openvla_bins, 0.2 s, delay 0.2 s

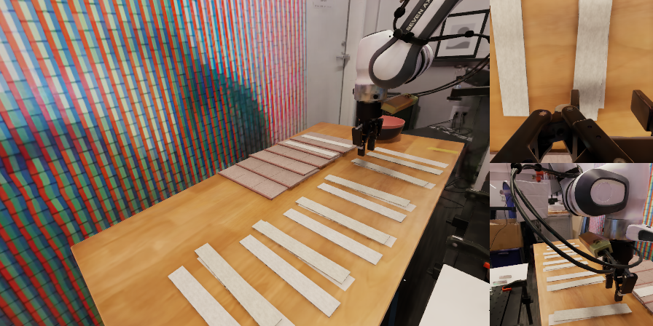R 401 -42 789, 13 90 41, -80 34 -50, 50. Camera 396, -9 -90 -43

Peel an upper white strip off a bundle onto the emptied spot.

137 139 123 129 130 127 151
